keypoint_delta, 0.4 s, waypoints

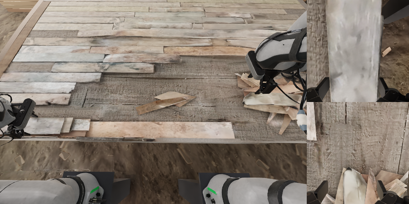R 480 553 375, 7 100 0, -3 0 100, 90. L -589 662 208, -2 100 -3, 2 -3 -100, 89. Camera 706, 0 89 46, 100 0 0

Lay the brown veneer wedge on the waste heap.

R500500500500500504500500495 L499499499502501496500500505
